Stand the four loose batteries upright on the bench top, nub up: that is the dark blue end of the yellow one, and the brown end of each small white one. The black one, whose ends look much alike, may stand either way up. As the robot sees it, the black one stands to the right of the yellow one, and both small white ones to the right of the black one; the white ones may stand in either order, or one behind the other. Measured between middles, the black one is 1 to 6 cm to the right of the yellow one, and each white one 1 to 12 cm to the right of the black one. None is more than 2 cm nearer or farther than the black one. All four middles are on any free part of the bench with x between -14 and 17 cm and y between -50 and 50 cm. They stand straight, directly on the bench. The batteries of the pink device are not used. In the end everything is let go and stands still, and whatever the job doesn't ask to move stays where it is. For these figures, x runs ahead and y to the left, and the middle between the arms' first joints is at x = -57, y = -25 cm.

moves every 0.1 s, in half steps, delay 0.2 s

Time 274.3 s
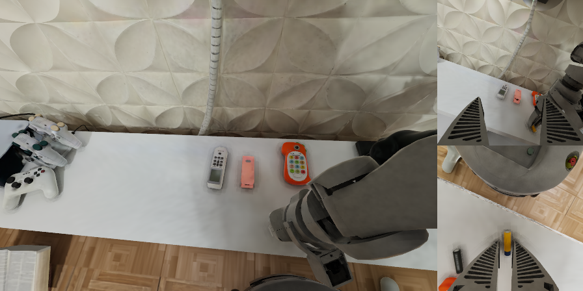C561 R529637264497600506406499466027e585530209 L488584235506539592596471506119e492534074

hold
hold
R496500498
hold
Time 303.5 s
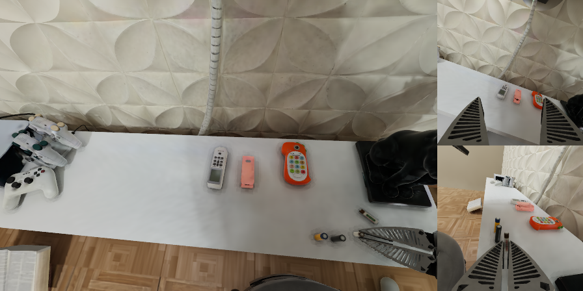C561 R574631258414539532529486595008e660545168 L488584235506539592596471506119e492534074

R492516483494496521500
R492530475493498513500
R493514491497498506500
R494508497
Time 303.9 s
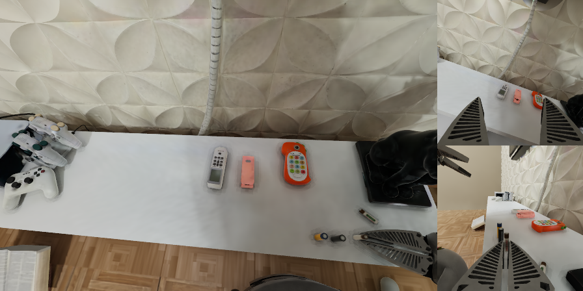C561 R574632256407524529529497596008e646559168 L488584235506539592596471506119e492534074

Re504496500
Re510494499
R501492510
R503494510
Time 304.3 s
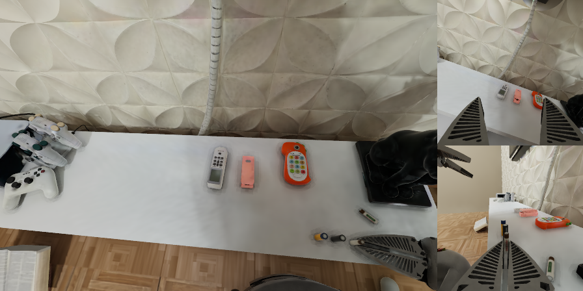C561 R573634254407523528528500596008e642563168 L488584235506539592596471506119e492534074

hold
hold
hold
hold
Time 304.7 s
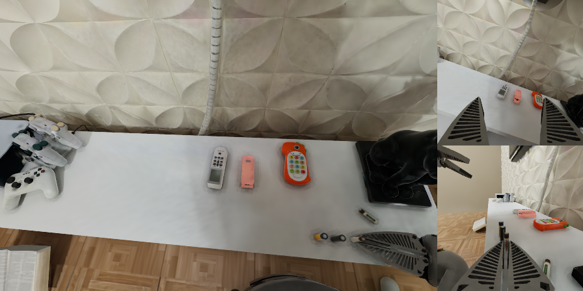C561 R573633255407523528529499596008e642562169 L488584235506539592596471506119e492534074

hold
hold
hold
R500504500500502498500e510494499
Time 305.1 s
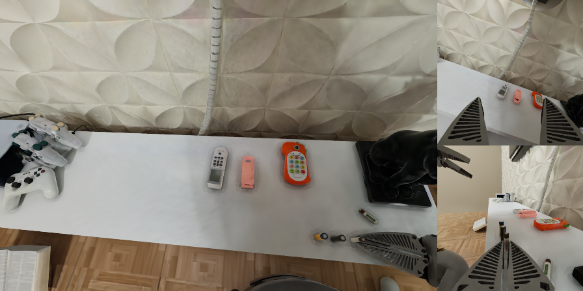C561 R573633255407523528529499596008e642562169 L488584235506539592596471506119e492534074

R500510500e508496499
R502512498498500496500
R498504504
R500504502e496504498
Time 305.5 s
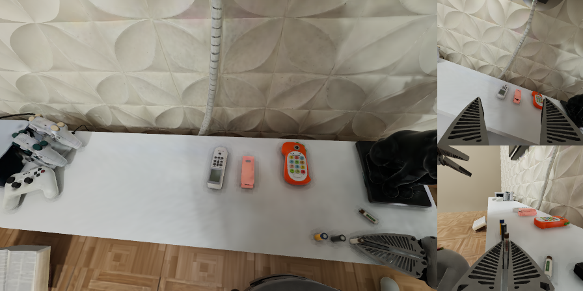C561 R573635254407524529529499596008e643562169 L488584235506539592596471506119e492534074

R502510498
R499514490
R499510492
R499508494
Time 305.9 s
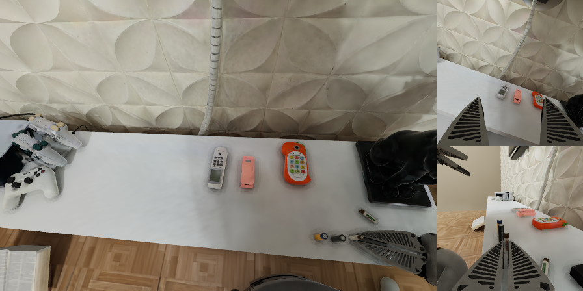C561 R574634256407524529530498596008e642562169 L488584235506539592596471506119e492534074

R499508494
R500506496
R500504496
R500504498500498498517
